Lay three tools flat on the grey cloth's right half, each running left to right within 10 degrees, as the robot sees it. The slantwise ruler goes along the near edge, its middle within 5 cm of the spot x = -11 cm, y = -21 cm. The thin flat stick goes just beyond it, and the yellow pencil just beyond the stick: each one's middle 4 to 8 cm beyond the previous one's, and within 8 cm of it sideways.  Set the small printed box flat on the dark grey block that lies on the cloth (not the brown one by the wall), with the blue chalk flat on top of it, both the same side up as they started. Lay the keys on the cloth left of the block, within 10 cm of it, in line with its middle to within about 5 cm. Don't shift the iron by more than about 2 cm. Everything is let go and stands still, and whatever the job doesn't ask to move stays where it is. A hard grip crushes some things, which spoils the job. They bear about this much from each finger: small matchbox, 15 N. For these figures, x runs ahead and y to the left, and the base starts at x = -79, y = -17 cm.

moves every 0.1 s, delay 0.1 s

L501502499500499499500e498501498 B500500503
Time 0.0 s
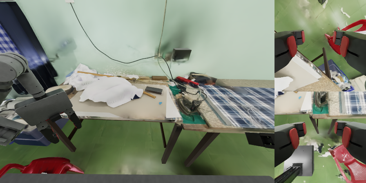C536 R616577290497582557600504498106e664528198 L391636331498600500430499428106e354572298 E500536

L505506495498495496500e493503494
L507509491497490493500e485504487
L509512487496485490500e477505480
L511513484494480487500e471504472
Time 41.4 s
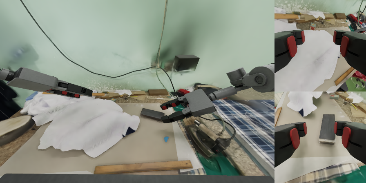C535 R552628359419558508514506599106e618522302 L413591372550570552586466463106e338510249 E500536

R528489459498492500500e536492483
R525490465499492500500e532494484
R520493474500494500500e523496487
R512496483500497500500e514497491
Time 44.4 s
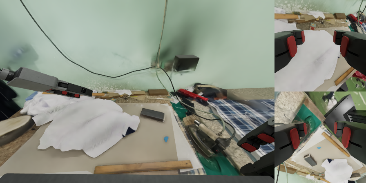C535 R603599287486599504437494423106e663516238 L413591372550570552586466463106e338510249 E500536

R505497507505498498500e502502497
hold
hold
hold
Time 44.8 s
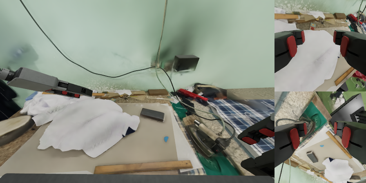C535 R605598289488599508438499421106e663517237 L413591372550570552586466463106e339510250 E500536

hold
L498502502500499501500e502498502
L491508509500498504500e505497508
L483515519500498507500e507496517
L478522528500498511500e511496525
L478526534501498513500e513497532
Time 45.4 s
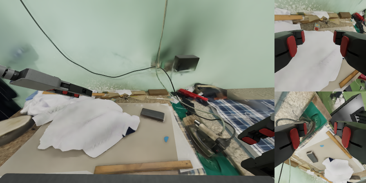C535 R605598289488599508438499421106e663517237 L407596379541574553590475465106e342509256 E500536

L482529537501499513500e515500537
L491532540501501514500e518504543
L503534542502503513500e519510547
L517537540503505511500e519515547
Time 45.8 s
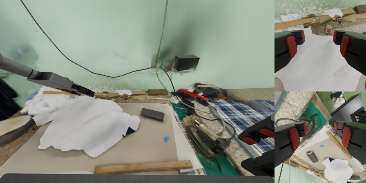C535 R605598289488599508438499421106e663517237 L404608397527579556593494464106e349511272 E500536

L530538536503507508500e519520546
L541538530502508506500e519525544
L545537522501508503500e518527539
L546534517501507501500e515527532
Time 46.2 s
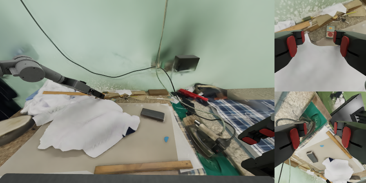C535 R605598289488599508438499421106e663517237 L420623410526579556589503454106e356520289 E500536

L544530510501506500500e513526526
L534522505501505499500e509520517
L521513503e505512510
L508505501e503505504
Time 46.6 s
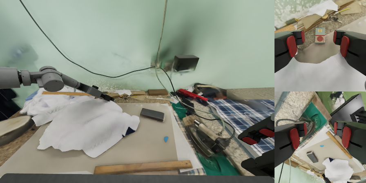C535 R605598289488599508438499421106e663517237 L435632413531578555586503448106e361527298 E500536

hold
hold
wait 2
L501506503500500500495
L502511506500500500495
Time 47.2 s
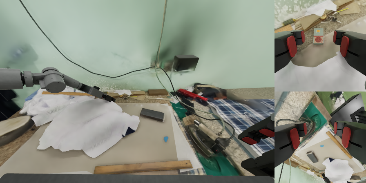C535 R605598289488599508438499421106e663517237 L435632413531578555586503448092e362529299 E500536

L501512506500500500489
L502513506500500500489
L502513506500500500496
L502513506
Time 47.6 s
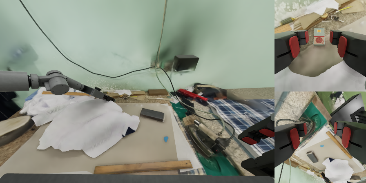C535 R605598289488599508438499421106e663517237 L436638416531578555586503448058e363531301 E500536

L502513506500500500520
L502509504
L502509504500500500506
L503511506500500500507
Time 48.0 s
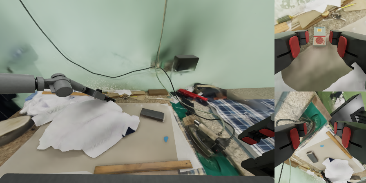C535 R605598289488599508438499421106e663517237 L436642418531578555586503449087e366534304 E500536

L504513506
L504513506500500500507
L503510505500501500505
L503506504
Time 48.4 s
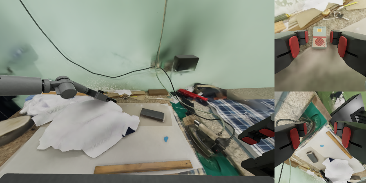C535 R605598289488599508438499421106e663517237 L438646422531577556586502449078e368537306 E500536

L501504502500500500489
L501501500500500501489
L500501499500500501489
L500501499500500500489
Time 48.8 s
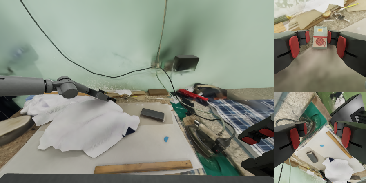C535 R605598289488599508438499421106e663517237 L438647422531577556586503449054e369537306 E500536

L499502499499500500489
L500501500500501501489
L500501499500500500489
L500500499500500500489
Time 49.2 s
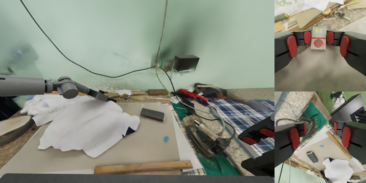C535 R605598289488599508438499421106e663517237 L438648421531578555586503448031e369537307 E500536

L500500501500500500491
L500500501500500500492
L500500500500500500494
L500500500500500500494
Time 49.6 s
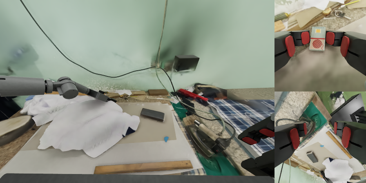C535 R605598289488599508438499421106e663517237 L438648421530578555586503449024e369537306 E500536

L500500500500500500495
L500500500500500500495
L500494500500500500505
L500488500
L500489500
L500488500
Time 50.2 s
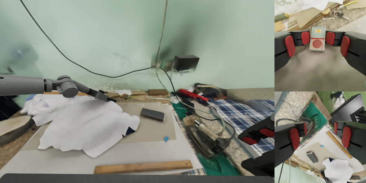C535 R605598289488599508438499421106e663517237 L439645421531578555586503448024e369536306 E500536

L499487498
L498487498
L499485498
L499485498
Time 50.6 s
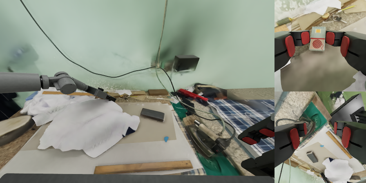C535 R605598289488599508438499421106e663517237 L438640420530578555586503449023e368534305 E500536

L499485499
L499486499
L500489498
L499494500
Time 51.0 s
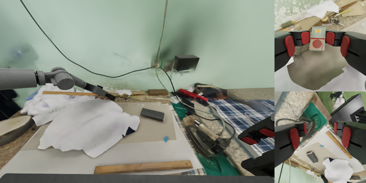C535 R605598289488599508438499421106e663517237 L438634420530578555586503448023e367532303 E500536

hold
hold
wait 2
L508498500500501500500e504500502
L529494499501504501500e515499506
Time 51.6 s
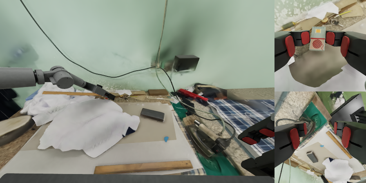C535 R605598289488599508438499421106e663517237 L440632420531578555585503448023e371531304 E500536

L557490496502508502500e528498511
L586487489502513502500e542498514
L607488478502516501500e552500514
L617491466501516501500e557502512
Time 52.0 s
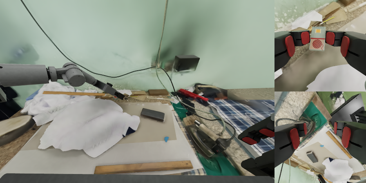C535 R605598289488599508438499421106e663517237 L471627415538577552576507435023e384531308 E500536

L625494450500517500500e562505509
L622498438499518500500e561507504
L610502432498517499500e557509500
L592505433497514499500e548509497
